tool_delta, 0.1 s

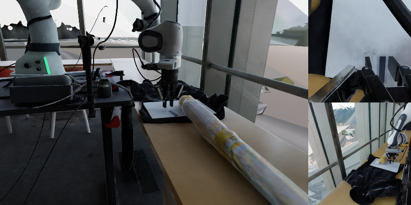R 65 302 857, -2 100 1, 89 2 45, 31. Camera 357, 0 32 95, 100 -1 0

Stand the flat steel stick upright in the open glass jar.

R498508518498498501501
